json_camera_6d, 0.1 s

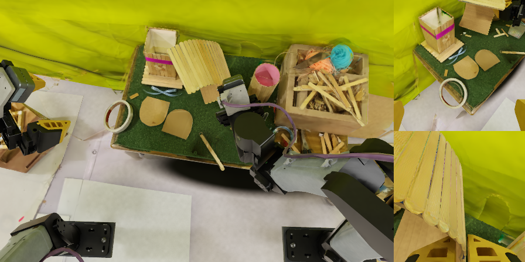R 84 -109 665, -18 -86 47, 93 -31 -22, 5. L -266 -49 506, 67 -29 69, 59 76 -26, 93. Camera 710, -2 -29 -96
{"right": {"position": [0.084, -0.109, 0.665], "rotation": [-0.334, -0.401, -0.853, 0.926, -0.309, -0.217], "gripper": 0.005}, "left": {"position": [-0.266, -0.049, 0.506], "rotation": [0.449, -0.581, -0.679, 0.595, 0.762, -0.258], "gripper": 0.093}}

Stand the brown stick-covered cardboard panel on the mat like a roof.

{"right": {"position": [0.071, -0.107, 0.632], "rotation": [-0.468, -0.206, -0.859, 0.834, -0.425, -0.352], "gripper": 0.001}, "left": {"position": [-0.267, -0.050, 0.506], "rotation": [0.449, -0.580, -0.680, 0.595, 0.762, -0.257], "gripper": 0.093}}
